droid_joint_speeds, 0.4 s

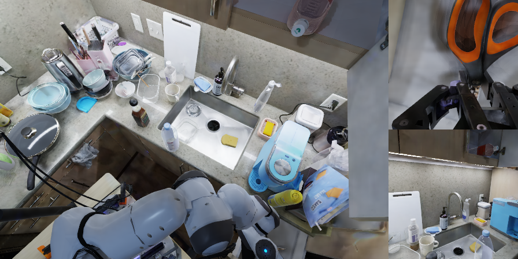R joints -24 72 -22 -93 83 171 -54, 385 -527 -116, 13 -32 -94, 82 56 -8, 24. Camera 247 -162 971, 35 29 -89, 64 -77 1

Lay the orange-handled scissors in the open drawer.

[0.06, -0.07, -0.05, -0.14, -0.09, -0.08, 0.11, 1.00]
